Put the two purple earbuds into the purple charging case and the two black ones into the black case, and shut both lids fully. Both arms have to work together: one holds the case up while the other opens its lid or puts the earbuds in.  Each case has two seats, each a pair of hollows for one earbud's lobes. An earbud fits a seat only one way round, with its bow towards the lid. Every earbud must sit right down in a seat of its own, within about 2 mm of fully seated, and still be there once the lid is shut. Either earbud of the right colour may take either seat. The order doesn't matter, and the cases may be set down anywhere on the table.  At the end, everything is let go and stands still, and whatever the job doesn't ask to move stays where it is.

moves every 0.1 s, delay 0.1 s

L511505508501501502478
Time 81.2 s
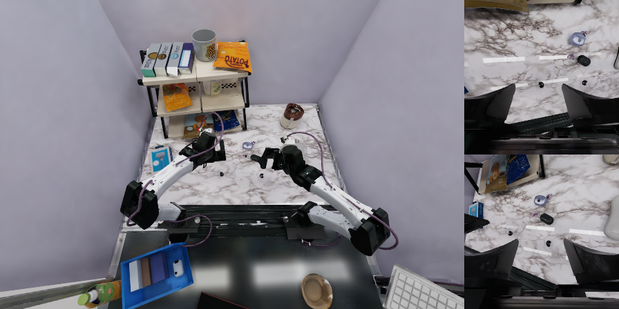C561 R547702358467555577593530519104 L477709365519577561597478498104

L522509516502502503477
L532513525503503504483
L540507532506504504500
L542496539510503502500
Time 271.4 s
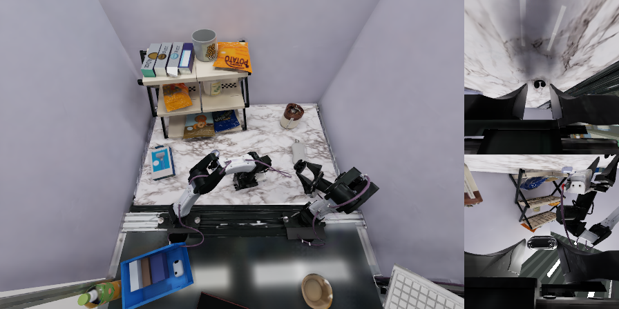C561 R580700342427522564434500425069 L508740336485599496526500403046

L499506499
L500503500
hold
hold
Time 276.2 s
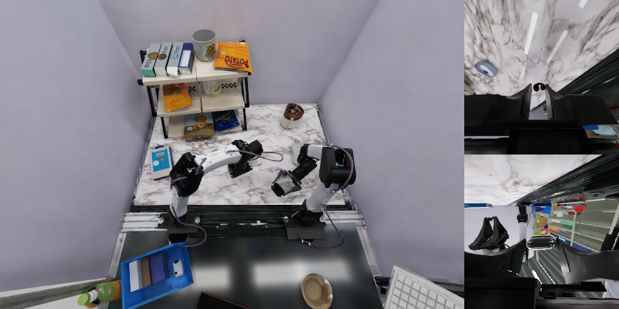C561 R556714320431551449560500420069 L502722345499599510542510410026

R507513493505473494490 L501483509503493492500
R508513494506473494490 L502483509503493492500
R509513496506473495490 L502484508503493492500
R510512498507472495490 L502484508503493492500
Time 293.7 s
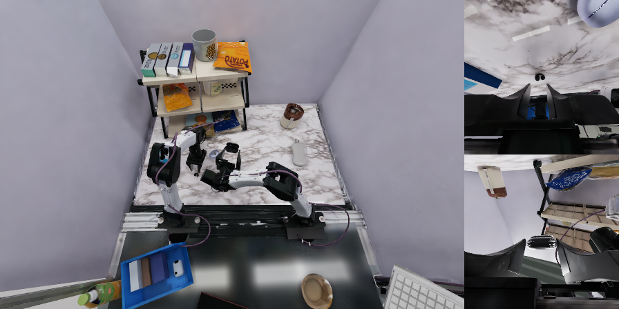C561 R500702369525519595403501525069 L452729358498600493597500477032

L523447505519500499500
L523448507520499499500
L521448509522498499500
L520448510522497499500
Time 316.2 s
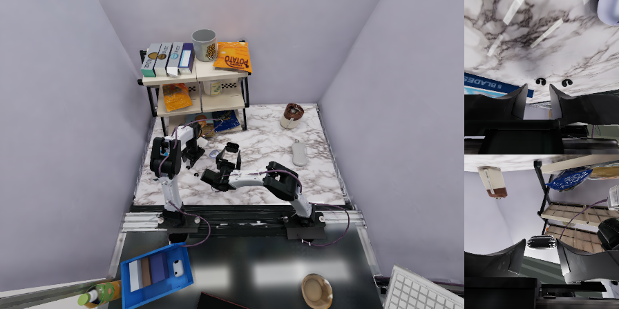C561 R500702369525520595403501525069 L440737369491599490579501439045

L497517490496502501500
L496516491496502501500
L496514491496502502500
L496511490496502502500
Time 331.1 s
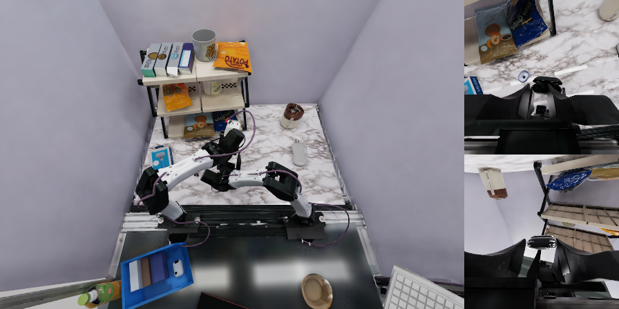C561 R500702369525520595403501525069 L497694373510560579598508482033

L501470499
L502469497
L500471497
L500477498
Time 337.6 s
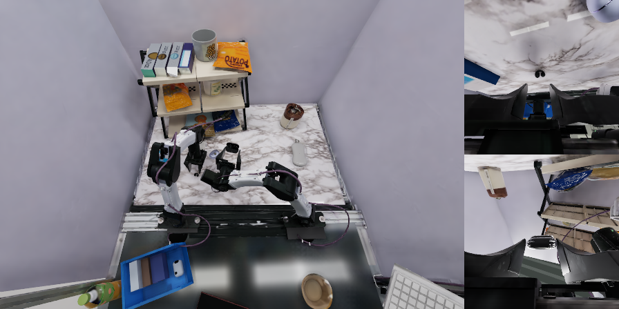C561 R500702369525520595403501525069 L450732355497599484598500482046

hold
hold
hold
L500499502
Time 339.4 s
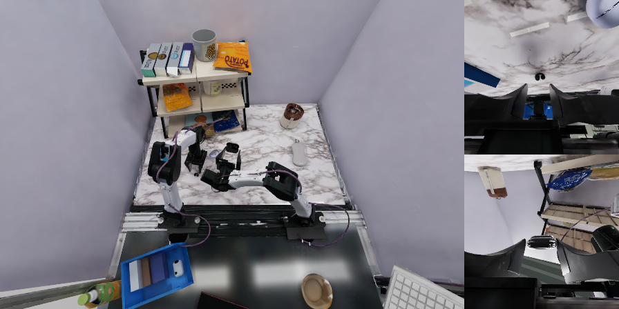C561 R500702369525520595403501525069 L450735356497599485598500481046

L501518495500504500500
L501515496500504500500
L501514497500503500500
L501515496
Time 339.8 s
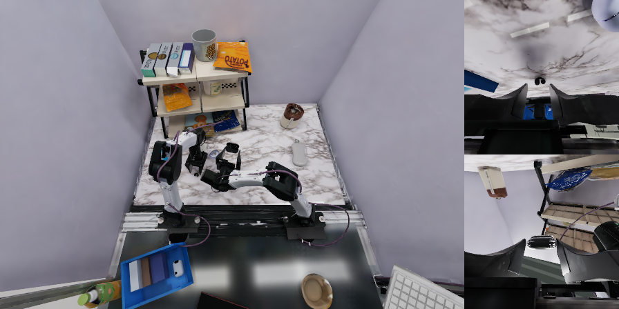C561 R500702369525520595403501525069 L450738356497599485598500479046

L500515495
L500513494
L500510495
L500508495
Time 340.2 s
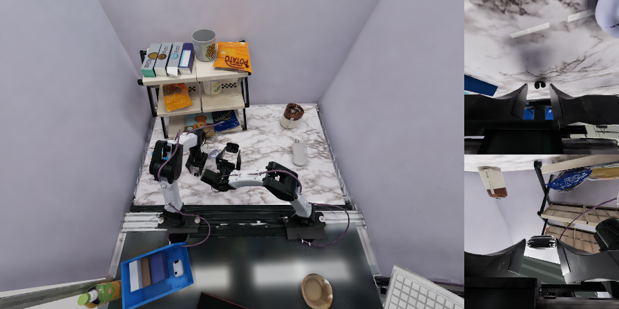C561 R500702369525520595403501525069 L450740356497599485598500479046

L500507495
L500507494
L500506495
L500504497
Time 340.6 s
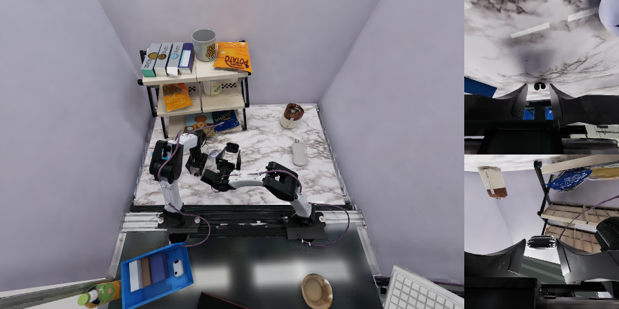C561 R500702369525520595403501525069 L450741355497599485598500478046

hold
hold
hold
hold
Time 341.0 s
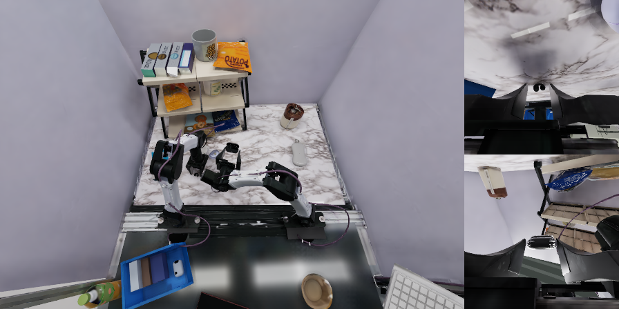C561 R500702369525520595403501525069 L451742355497599485597500477046

L500499499500500501495
L500499499500500501495
L500499499500500500492
L500499499500500500492
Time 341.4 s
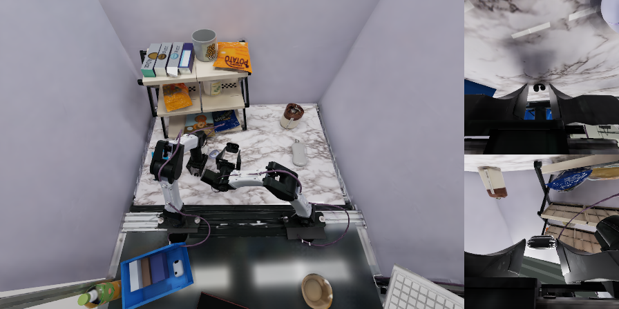C561 R500702369525520595403501525069 L451742355496599485597500477041

L499499499500499500492
L499499500500499500492
L499499500500499500492
L499499500500499500492
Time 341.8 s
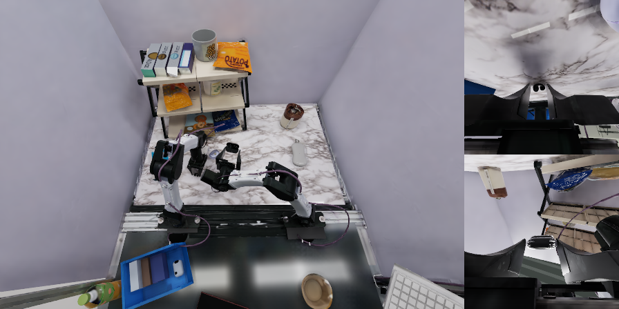C561 R500702369525520595403501525069 L451742355497599485597500477030

L499499500500499500492
L499499500500500500492
L499499500500500500495
L500499500500500500495
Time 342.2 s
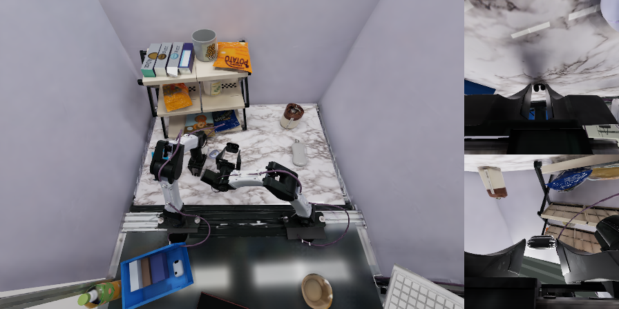C561 R500702369525520595403501525069 L451742355497599485597500477026

L500499500500500500506
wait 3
L500491500
L500483501
L504469503504500499500
L510455509510500498500
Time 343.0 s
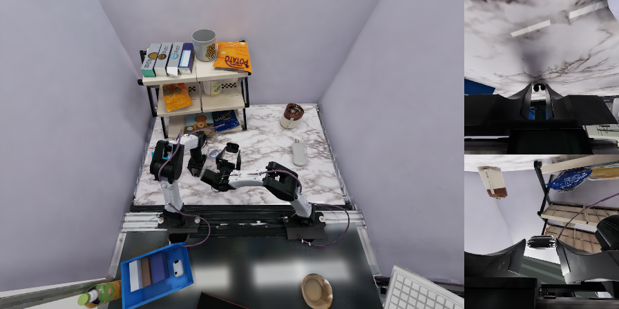C561 R500702369525520595403501525069 L450741353495598482597500477026

L518439516518501496500
L524430519523501494500
L528427518525501494500
L528428517525501493500
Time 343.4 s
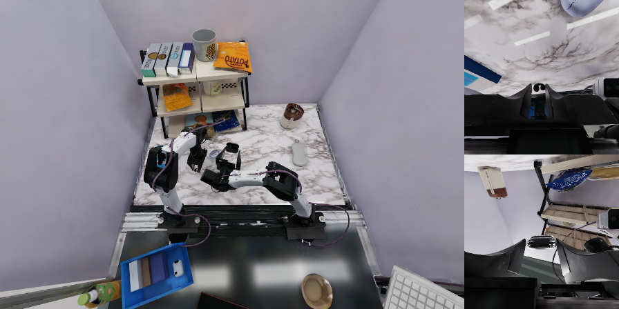C561 R500702369525520595403501525069 L455723357499600501597501474026

L529430516525500494500
L530430517526500493500
L533431517527499493500
L536431518528499492500
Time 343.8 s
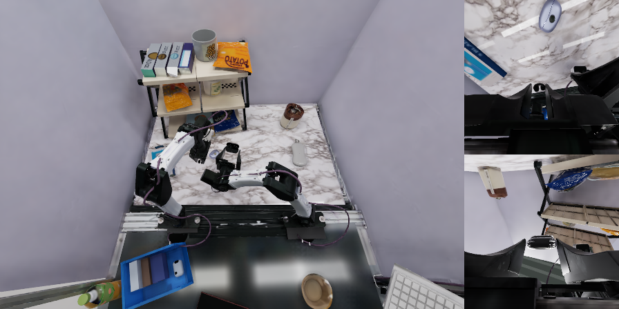C561 R500702369525520595403501525069 L463704360505597524596502472026

L543436517528499492500
L549440516529499492500
L551451515527498492500
L551458517527497491500
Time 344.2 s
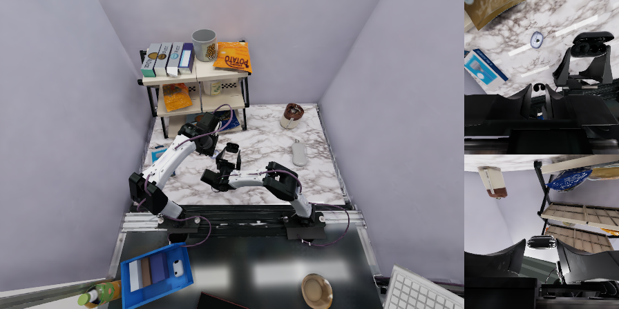C561 R500702369525520595403501525069 L476690360510589544595505468026

L547462520526496490500
L548465522526495489500
L552467524526495488500
L550469524525496488500
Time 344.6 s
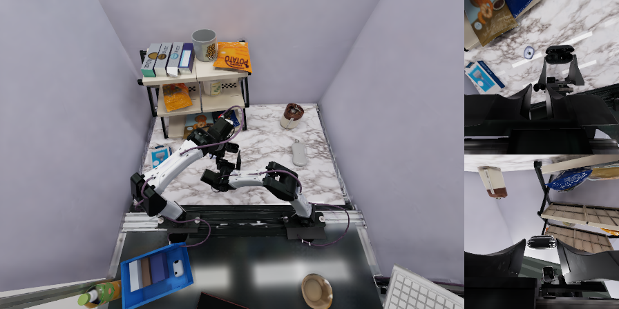C561 R500702369525520595403501525069 L488686361513580558594508468026

L551478526524496488500
L548486528522496489500
L540491526518496490500
L529501524513496492500
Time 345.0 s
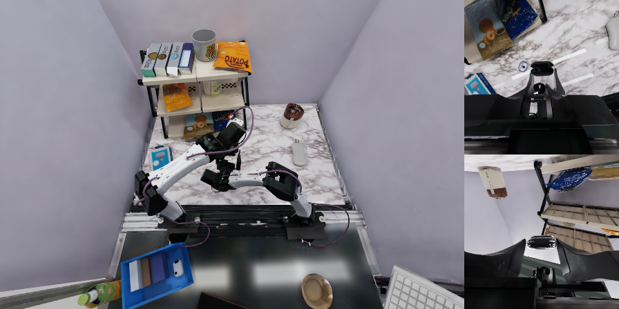C561 R500702369525520595403501525069 L500683364517569570595508469026

L519505522509496493500
L515506521508497494500
L513503517507497494500
L512502516506498494500
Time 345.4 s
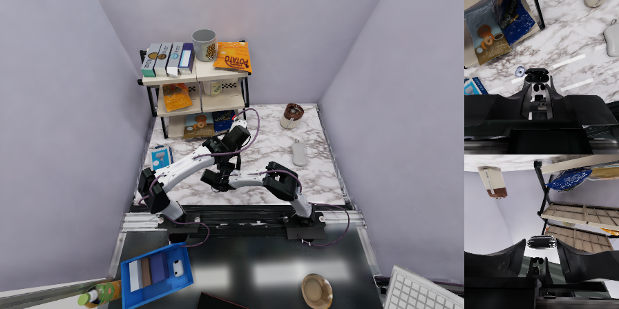C561 R500702369525520595403501525069 L502687367517567573595508470026

L511500515506498494500
L511501515505498494500
L510502515505499495500
L510503515505499495500
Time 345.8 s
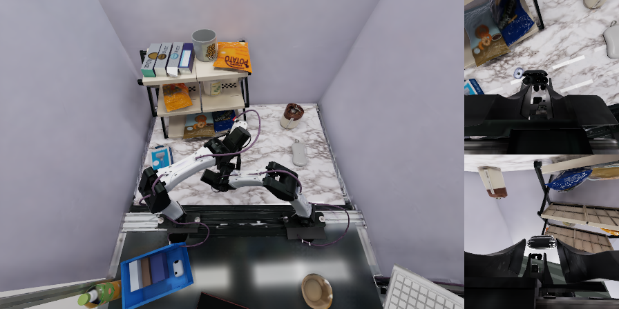C561 R500702369525520595403501525069 L504689368517566573595508471026

L509504515505499496500
L509502514504499495500
L509499513504499496500
L509496512504499496500
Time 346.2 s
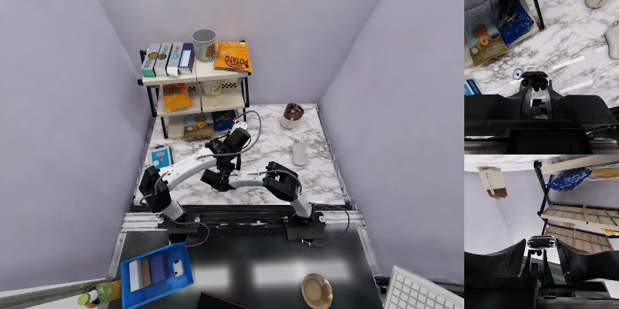C561 R500702369525520595403501525069 L504692369517565574596507471026

L509496510504499496500
L509496510504500496500
L508496510504500496500
L508496509504500496500
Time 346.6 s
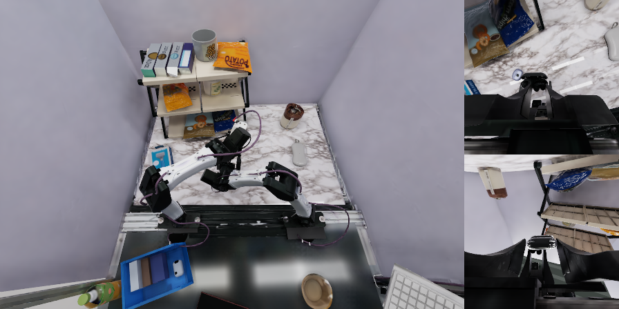C561 R500702369525520595403501525069 L505692370518564574596506472026

L505496507503500497500
L503497504
L501499502
hold
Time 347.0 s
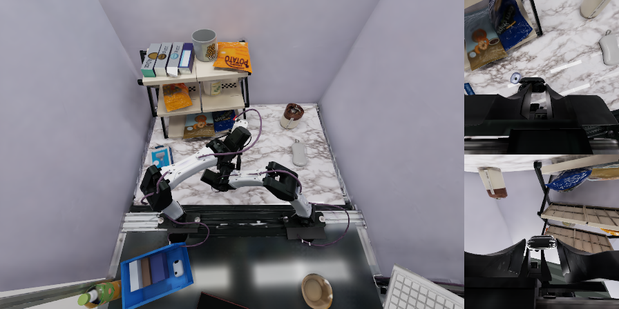C561 R500702369525520595403501525069 L506690372520562576596504472026

hold
L499501499
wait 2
L498502500501500499500
L496504501502500498500
L496506501
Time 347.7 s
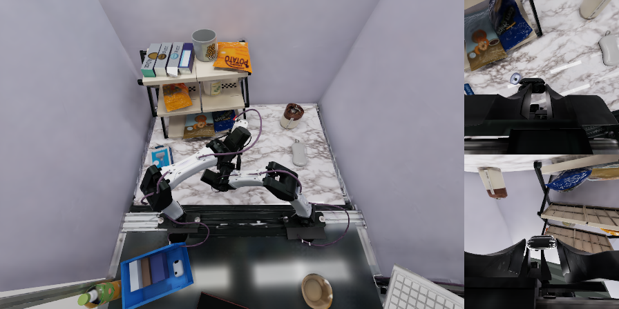C561 R500702369525520595403501525069 L506693372519562576596505472026

L498501501502500497500
L500496499502501497500
L500497497501501497500
L500498497
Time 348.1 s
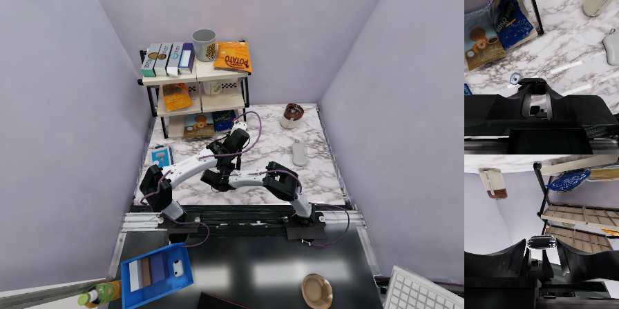C561 R500702369525521595403501525069 L505694372519561577596505472026

L500499496
L500500496
L499501495
L499501495
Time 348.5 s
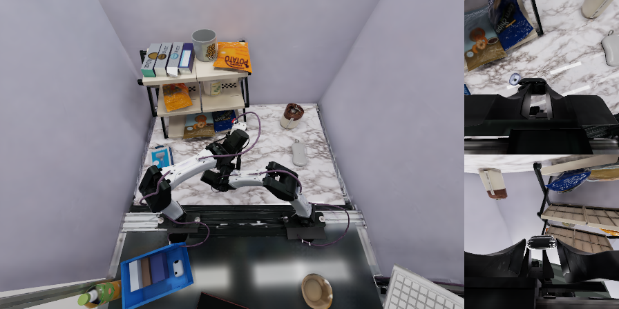C561 R500702369525521595403501525069 L505694372520560577596504472026

L499501496
L500501496
L499501496
L500501496
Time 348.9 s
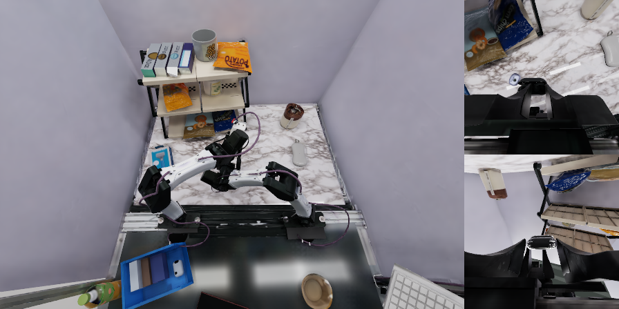C561 R500702369525521595403501525069 L505694372520560578596503472026

L500501496
L500501496
L499501496
L499501496
L499501497
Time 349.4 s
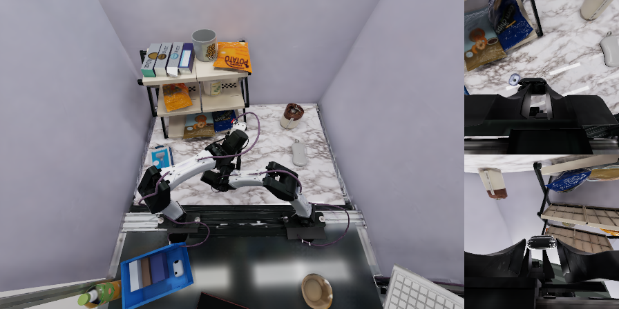C561 R500702369525520595403501525069 L505694372521559578596503472026

L499502497
L499502498
L499503498
L499502498
L499502498
L498502498
L498502499
L498502499
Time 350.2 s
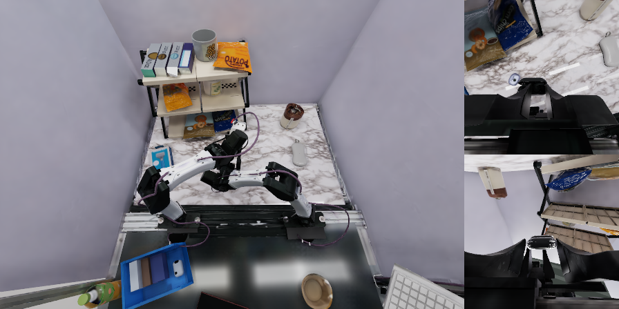C561 R500702369525520595403501525069 L505694372521559578596502472026

L499502499
hold
L499502500
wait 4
L500501499
L500501498
L500501497
L499501497
L499500498
L499501498
L499501498
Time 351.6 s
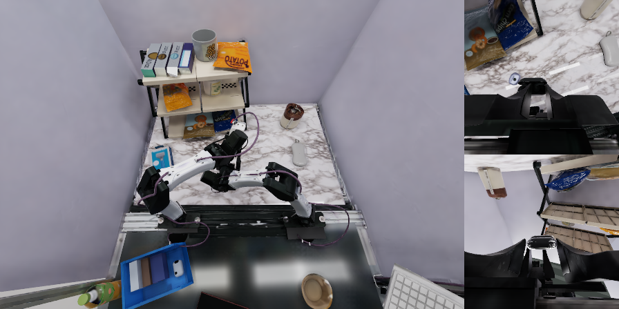C561 R500702369524520595403501525069 L504694371521560577596502472026

L499501498
L499500498
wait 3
L500499500
L501498500
L501497501
L501496502
L501496501
L501496501
L502496502
L502496502
L502496502
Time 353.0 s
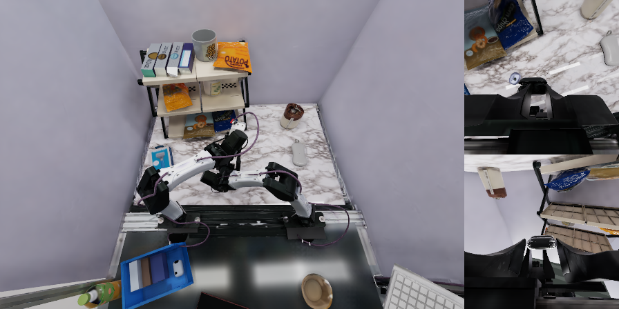C561 R500702369524520595403501525069 L504694371521560577596503472026

L502497502
L501498502
L502498503
L502498503
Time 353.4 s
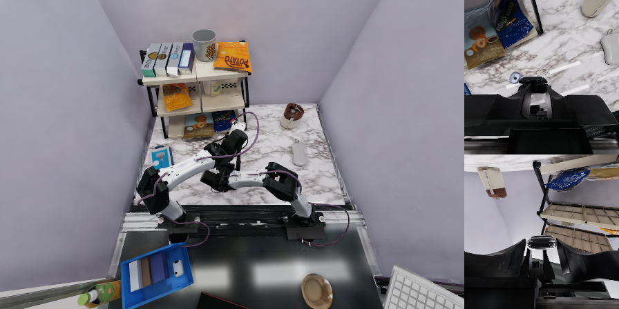C561 R500702369524520595403501525069 L504694371521561577596503472026

L502498503
L502499503
L502499503
L502499503
L502499503
L502499503
L502498502
L501499502
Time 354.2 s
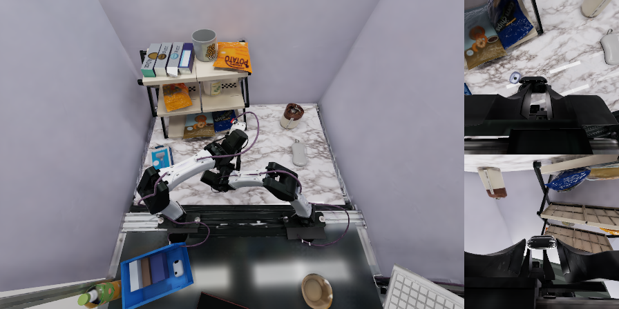C561 R500702369525520595403501525069 L504694371520561577596503472026

L501499502
L501499502
L501499502
L501499501
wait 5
L502500500
L502501500
L502502499
L502502499
L502502499
L501502499
L502502499
L502502499
L501502499
L501502499
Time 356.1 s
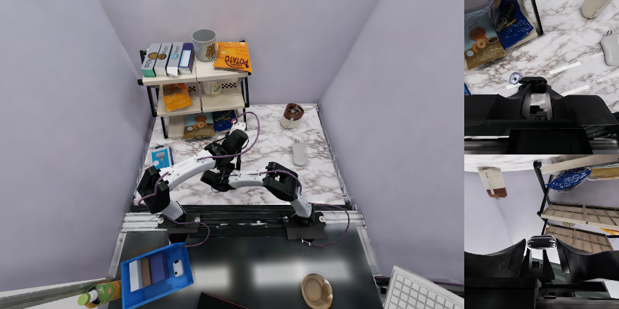C561 R500702369525520595403501525069 L505694371521560577596503472026

L499501498
L499501498
L499501498
L499501498
L499501498
L499501498
L499501498
L499501498
L499501498
L499501498
L499501498
L499501498
L499501499
L499501499
L499501498
L499501499
L499501499
hold
L499501499500500501514
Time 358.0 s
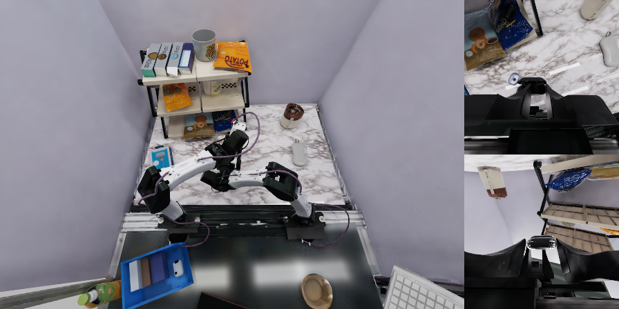C561 R500702369525520595403501525069 L505694371521560578596502473026

hold
hold
L498499502501499500492
L497499502501499500492
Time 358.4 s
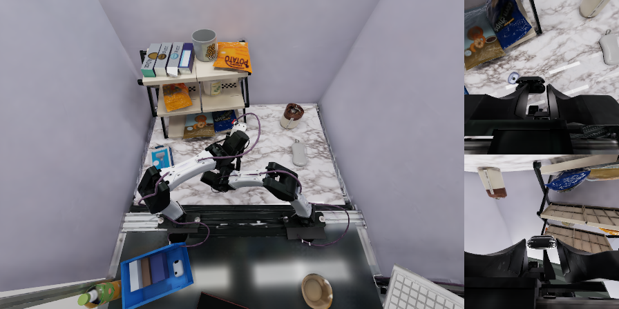C561 R500702369524520595403501525069 L505694370521560577596503472038

L498499502501499500492
hold
hold
hold
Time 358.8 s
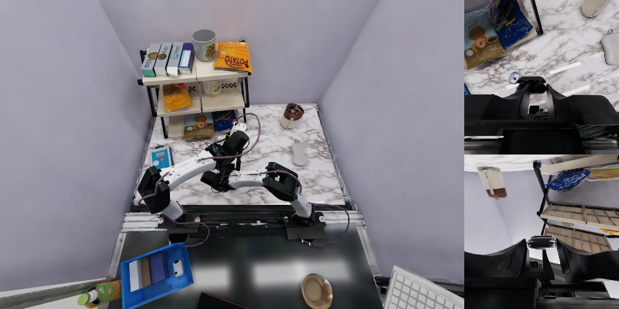C561 R500702369524520595403501525069 L505694371520560577596504472031

L501492504
L502485507
L501479505499500500500
L502472502
L497470502492500501500
L492471503487499502500
L490473503481499503500
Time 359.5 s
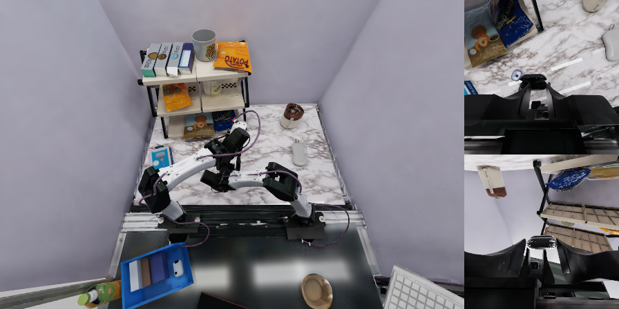C561 R500702369524519595403502525069 L503689370518567572596505471030

L488480500478499504500
L492489496482500503500
L496495494489501501500
L500497494495501499500
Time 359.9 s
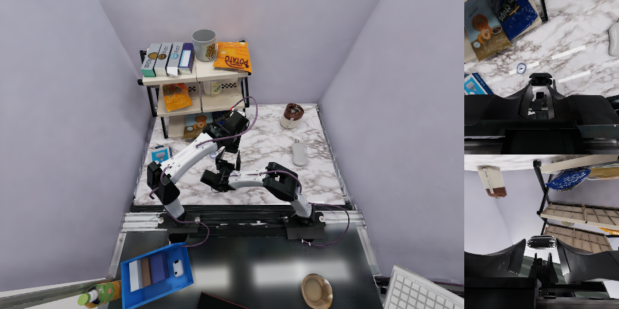C561 R500702369525519595403502525069 L499685370513580559596506472030

L504493500499500497500
L507490505502500496500
L508489507503499495500
L508488508504499495500
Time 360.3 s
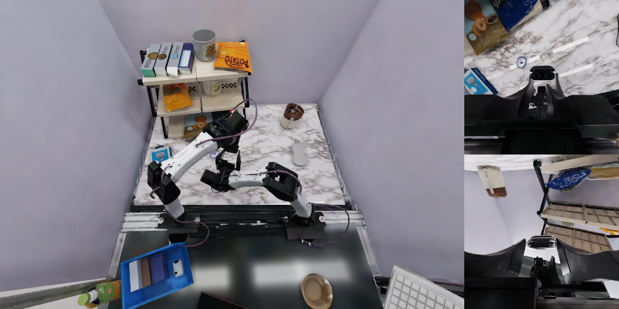C561 R500702369525519595403502525069 L498686368512582556595506470030

L507490508503499496500
L506494507503499497500
L504497505
L502500503
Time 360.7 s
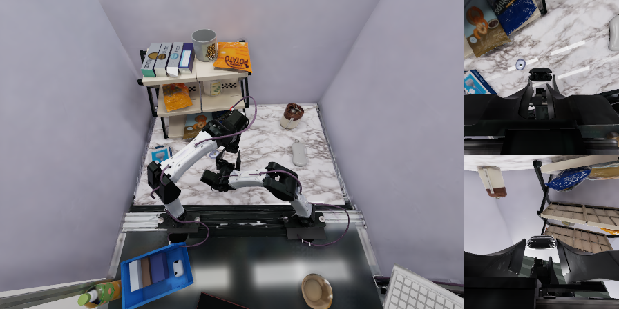C561 R500702369525519595403501525069 L500683369515580558596503471030

L501501502
hold
hold
L499502500
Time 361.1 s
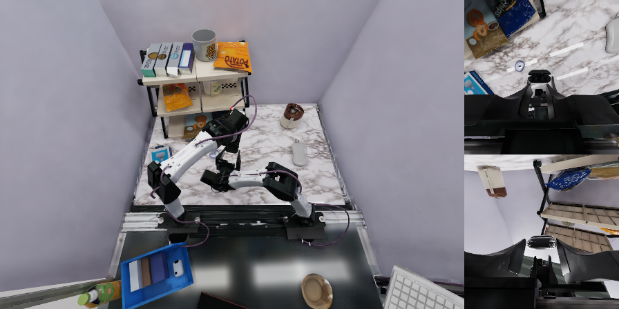C561 R500702369525519595403501525069 L501683370516579559596502471030

L498503500
L498503499
L498502499
L498503499
L498502499
L498502499
L498502500
L498502500
L499502500
hold
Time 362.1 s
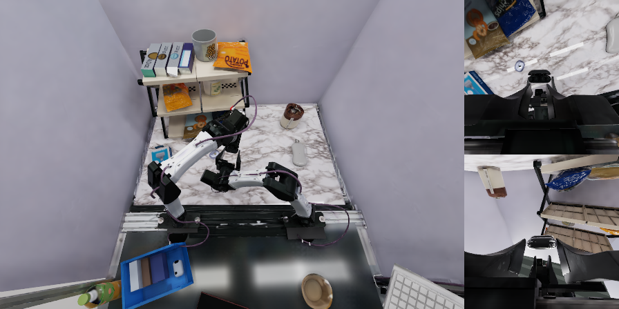C561 R500702369525519595403501525069 L501683370515580559596502471030

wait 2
L494504502500500500495
L489507504501499499495
L486510507501499499492
L488505508502500498492
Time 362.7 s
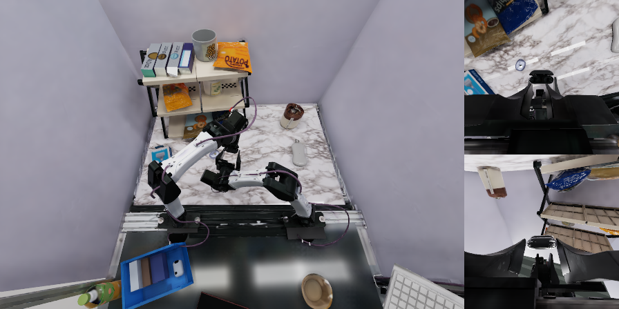C561 R500702369525520595403501525069 L497689371511582556596505474025

L494494508504502496492
L498489506505503495492
L500489504504504494492
L500491502503504495492
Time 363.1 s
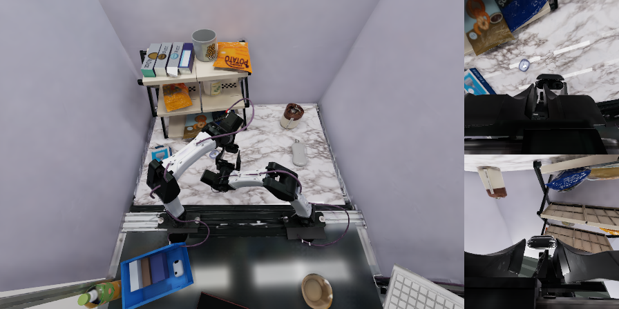C561 R500702369525520595403501525069 L494692373510581557597506476013

L500492501503504495494
L501493500503504495495
L501495498502504495495
L502493498502503496495
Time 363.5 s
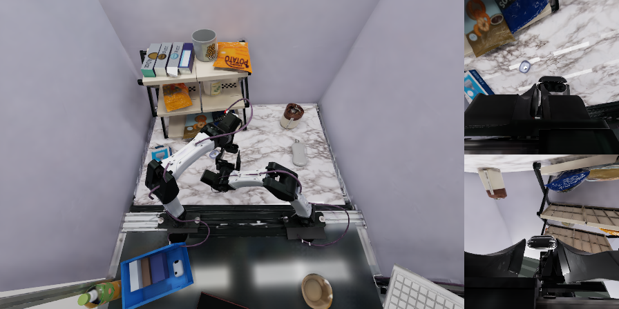C561 R500702369524520595403501524069 L493694375511580558597505475001

L502492497501503496500
L504490497502503496500
L504489497502503496500
L504489497502503496500
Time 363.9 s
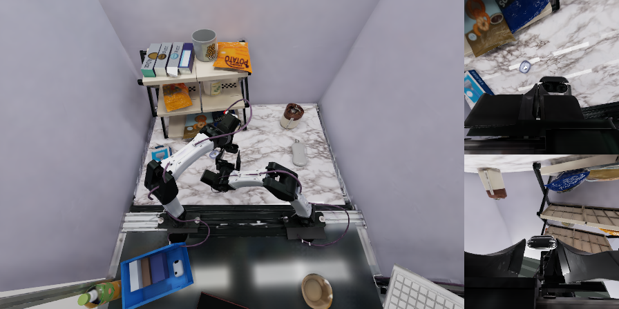C561 R500702369524520595403501524069 L493695375511581558597505475000

L504488497502503496506
L504489497502503496500
L503491498501503497500
L502495499
